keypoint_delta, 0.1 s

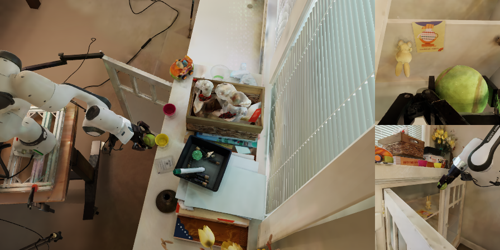R -173 1274 558, 61 79 -3, 12 -6 99, 62. Camera 1150, 0 89 45, 100 -1 0

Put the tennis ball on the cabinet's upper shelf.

R517538503509494541499497463
